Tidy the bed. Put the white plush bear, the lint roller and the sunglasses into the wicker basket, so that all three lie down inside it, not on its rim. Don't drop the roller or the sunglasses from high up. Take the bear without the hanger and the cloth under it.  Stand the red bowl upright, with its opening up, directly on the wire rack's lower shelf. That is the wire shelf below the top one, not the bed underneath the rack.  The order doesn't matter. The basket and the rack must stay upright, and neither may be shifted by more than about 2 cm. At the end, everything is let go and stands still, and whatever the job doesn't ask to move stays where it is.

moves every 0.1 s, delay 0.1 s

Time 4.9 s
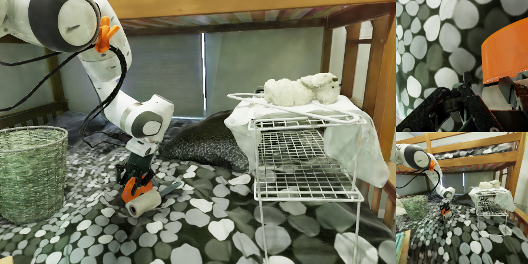C517 R429613457455589495577542548040e431478373

R495505502
R495506502
R496505502
R497502502
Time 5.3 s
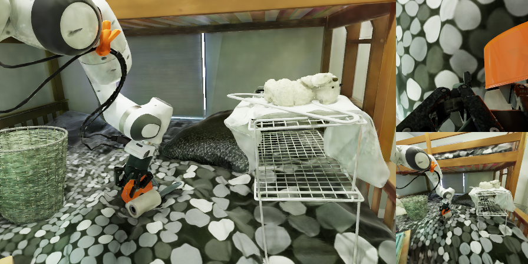C517 R428615457455589494577542548040e431479373

R499500502
R500498502
R500498502
R500498501
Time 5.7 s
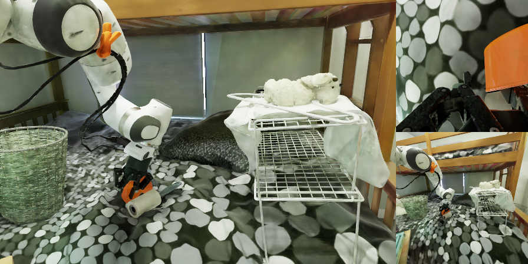C517 R428615458455589495577542548040e431479374

R499498501
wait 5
R499499499500500501460
R499498499500500501460
R499498499500500501463
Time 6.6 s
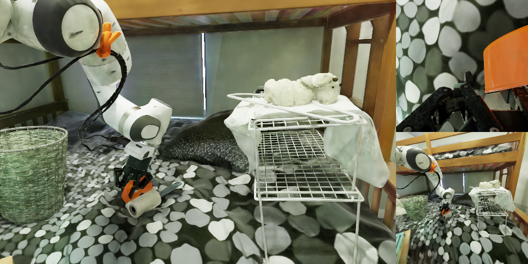C517 R428615458455589495577542548028e431479374

R499498499500500501473
R499498499500500501482
R499498498499500501490
R492499499499500502492
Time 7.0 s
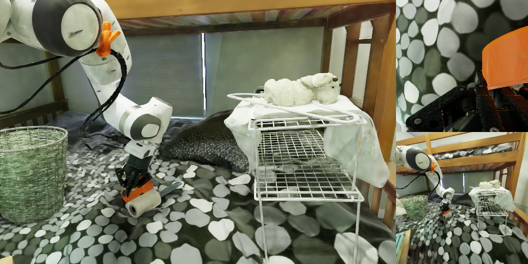C517 R428614459455589495577541548009e431479374

R488497503499500502492
R483487507499500502492
R479476511
R484453509
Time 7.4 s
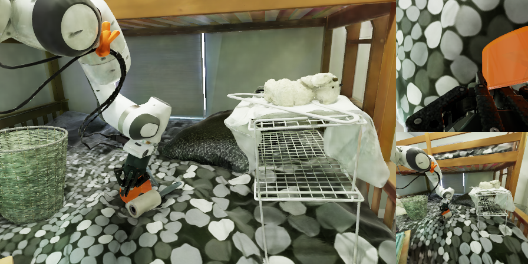C517 R424612460454589495576543549009e429477373

R491432506
R506416493502498497492
R518409480505496495492
R534426458511492492492
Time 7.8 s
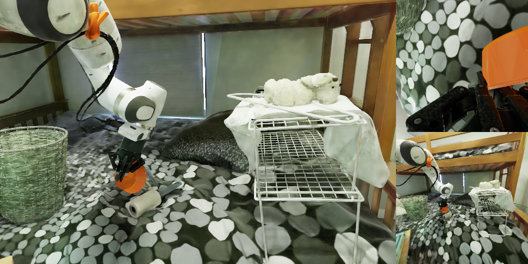C517 R425594462455589495576541551009e425469368

R545447437517487489492
R554469422520484487492
R557482417522483485492
R557487417523482484492
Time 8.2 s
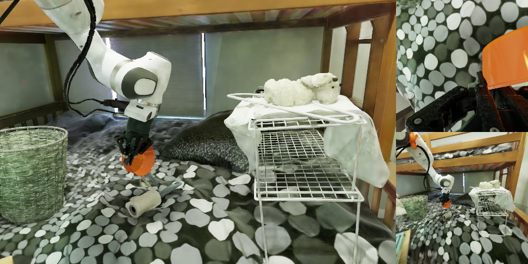C517 R443581444465593508570520569009e416455352

R556487419523482483492
R557486420523482481492
R558485421523482479492
R558484422521481477492
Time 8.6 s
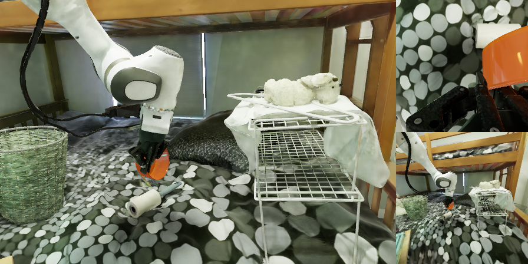C517 R461578423475593526557492582008e408447340

R558484423520481475492
R559484424517480471492
R559485425515480468492
R556486429512481465492
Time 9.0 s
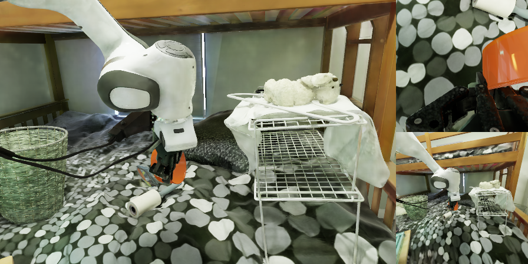C517 R480575401493591542536463586008e402444333

R553486432509482463492
R548487439507484463492
R534489454503488471492
R531490457502489472492
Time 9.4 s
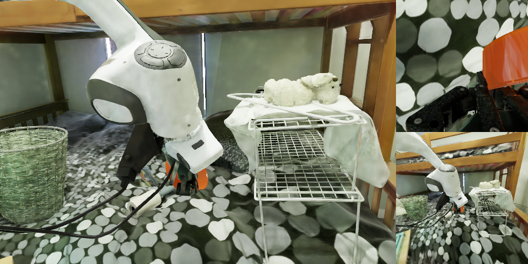C517 R494573385514585551509448585008e400443330

R523491468501492478492
R528491464502491476492
R524492468500493480492
R530491461501492476492
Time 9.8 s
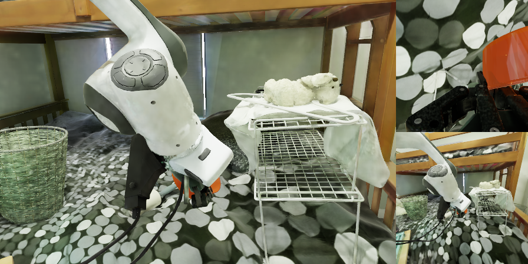C517 R500571378526579555493444583008e400443328

R525493468501493480492
R537492464502491475492
R548491462502489470492
R567492465502488464492
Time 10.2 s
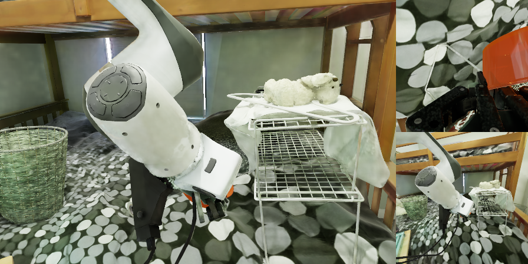C517 R510568368541568561471447579008e404444326

R581495469500488461492
R592500482497489461492
R599504493495490462492
R592508503494492467492
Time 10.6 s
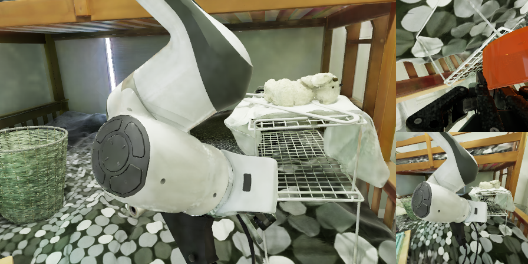C517 R530564363556550566447460575008e414447326

R583511508493494473492
R565512508494496480492
R551510506495498484492
R536507504496499489492
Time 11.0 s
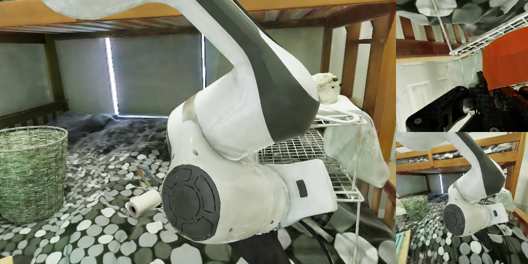C517 R550565366563539567436477573008e429454328

R525505502497499492492
R516504501497499495492
R510503500498499497492
R506503500
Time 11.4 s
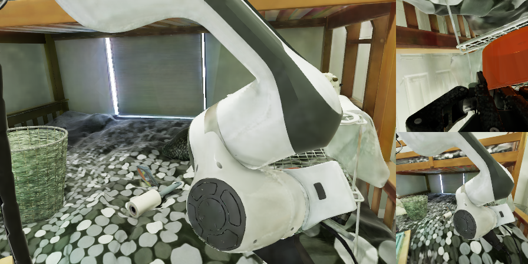C517 R555565367565536567435481573008e433457328

R504504500
R503504499
R502505499
R502504499
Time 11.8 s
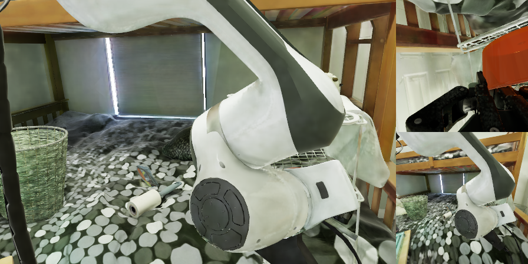C517 R556566367565536567434482573008e434457329

R502503499
R502501499
hold
hold
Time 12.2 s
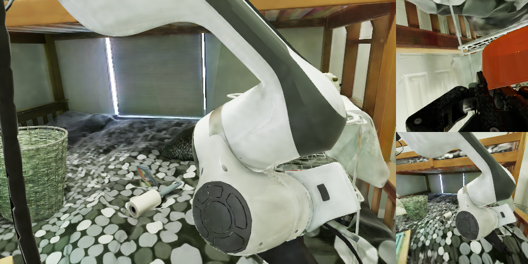C517 R556567367565537567434483573008e435458329

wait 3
R503499514
R507499528499500499492
R511500542
R510503538497500501492
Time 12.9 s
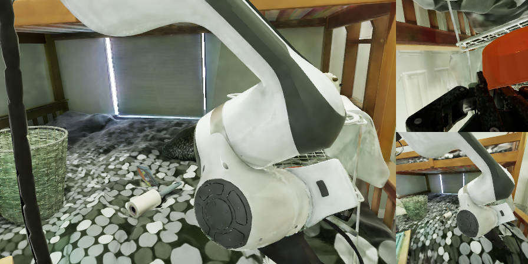C517 R558565372565534568434483573008e435459330

R511506540496500501492
R513506540495501501492
R515505543495501501492
R513505536495501502492
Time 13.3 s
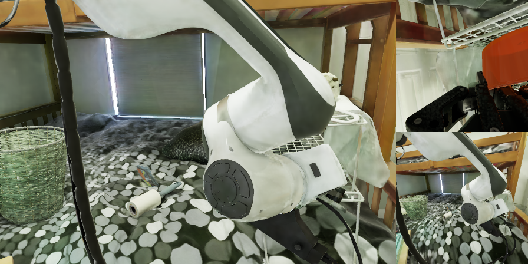C517 R561565384565535567433484573008e437461334

R513505537495501502492
R514505538495501501492
R515505540496501501492
R512506531496501501493
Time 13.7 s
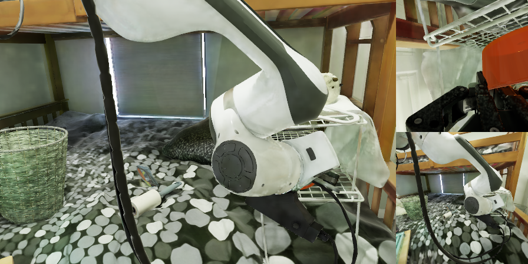C517 R564565396565536567433486573008e439464338

R511513526494501504492
R511518520493502506492
R510520518493502507492
R508516514494501506492
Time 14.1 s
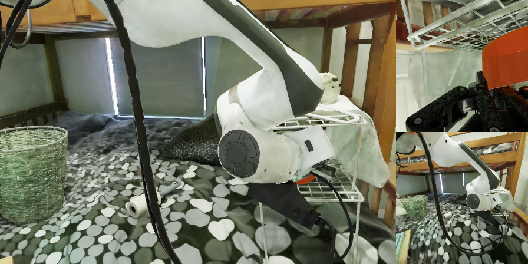C517 R566567403565540565434487574008e442467342

R506516511494501506493
R505515508494501507493
R504515506494501507493
R503514507494501507493
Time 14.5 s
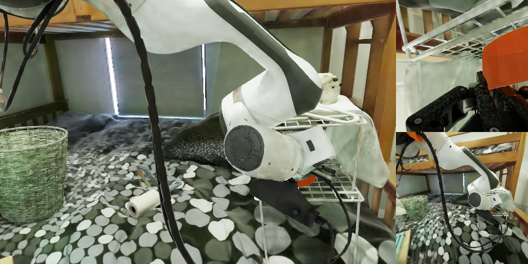C517 R568572405563545563434487574008e444470345

R503513506495501506493
R503512506495501506493
R503512506495501506493
R502510505495501505493
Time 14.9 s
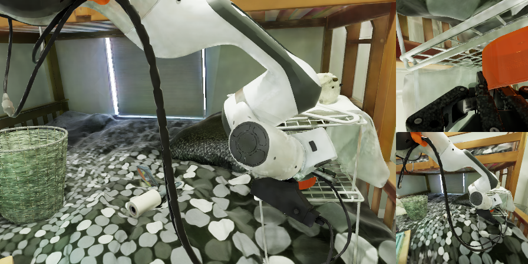C517 R569574407561548563435486575008e445472346

R502507504495501504493
R501505503496501503493
R500503502497501503493
R500502501497501502493
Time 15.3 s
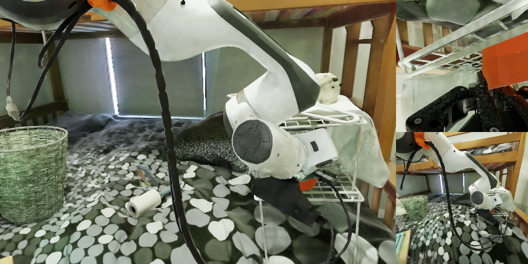C517 R569576407561550562435486575008e446474347

R499502501497501502493
R499502501497501502493
hold
hold
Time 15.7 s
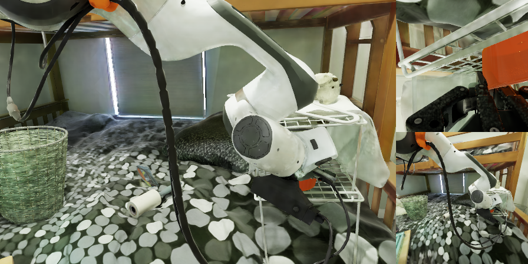C517 R569576408560553560436487576008e446474347

hold
R501501498
R501500498
hold
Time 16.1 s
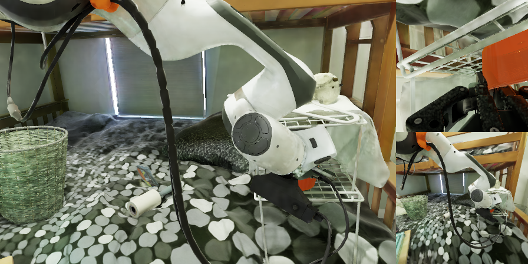C517 R569576408560553560436487576008e446474348

hold
hold
R499500501500499500519
R499500501500499500519
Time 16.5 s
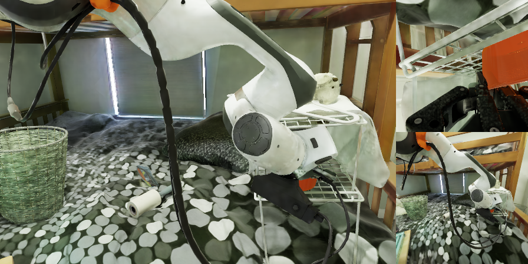C517 R569576408560553559436488576013e446474348

R499500501501500500518
R499500501501500500508
R500499500
hold
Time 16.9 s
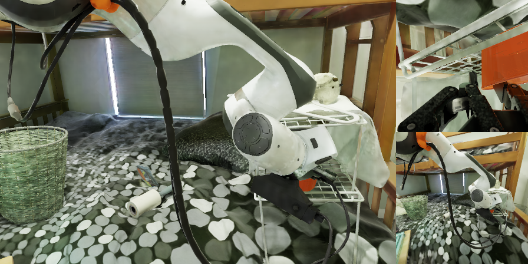C517 R569576408560553560436487576026e446474348

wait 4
R495494498503500497500
R490489494505499495500
R480481486507499491500
R470474478508498488500
R456469467506499489500
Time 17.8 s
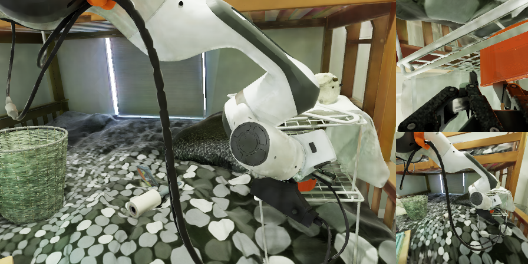C517 R567573406563544564435485574026e443470345

R444468458504499492500
R430469449501499495500
R420470444500499496500
R410475445499497497500
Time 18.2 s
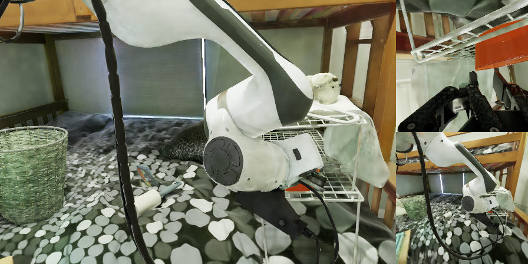C517 R555568394565540565434486574026e435461340

R404479448498496498500
R399483475494487498500
R396485501490478499500
R398486527486471499500
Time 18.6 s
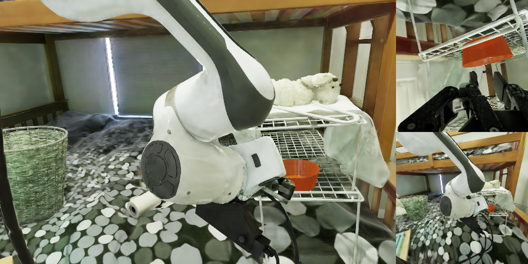C517 R531565384559543568429489569026e419450333

R402487542485468500500
R409493553484469500500
R415499555482471500500
R425507559482474500500
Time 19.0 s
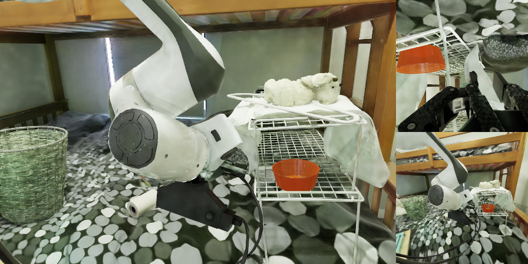C517 R505563399535552578410496544026e407445331

R433513561482476499500
R443518563482480498500
R451523565483482498500
R458526569483484497500
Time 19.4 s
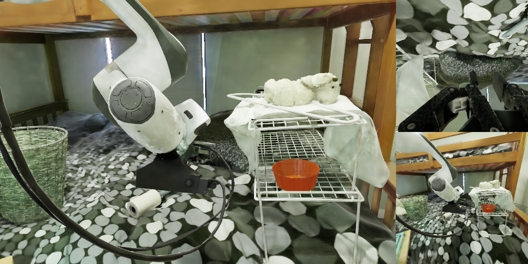C517 R485567420517564575402500522026e404445335

R464530573484484497500
R467533575484485497500
R469534577484485497500
R470534578485486497500
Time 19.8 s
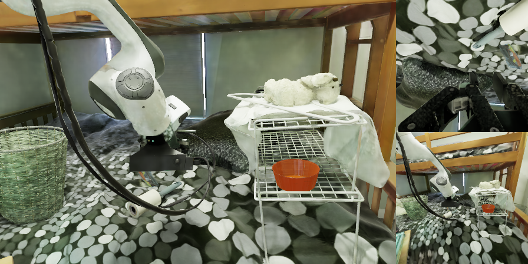C517 R470575441505574567400503504026e408449345

R471533579486486497500
R471532581487486496500
R471532582487486496500
R471531583488487496500
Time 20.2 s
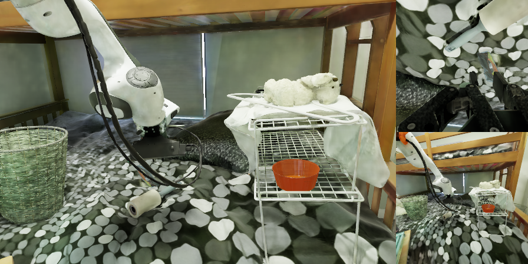C517 R457583463494583555401502486026e412456359

R472531583488487496500
R471530584489487496500
R470530585489486497500
R475526577490487498500
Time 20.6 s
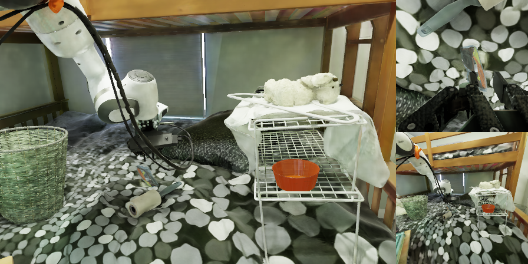C517 R445592485489590542404502472026e411467374

R480523570491488498500
R488519556494491498500
R493514545495493498500
R498510533497495498500
